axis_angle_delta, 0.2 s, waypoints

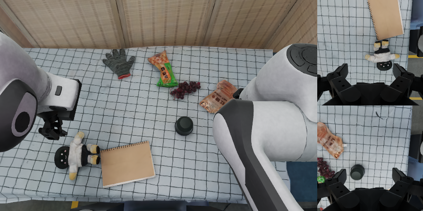R 340 -235 302, 1 -1 -100, -100 -1 -1, 85. L 333 250 321, 1 1 -100, -100 3 -1, 85. Camera 154 -18 874, 38 1 -93, 4 -100 0

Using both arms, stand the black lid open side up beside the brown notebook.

right position: 2.7 4.7 -6.3; rotation: 0.50 0.66 0.56 0.8
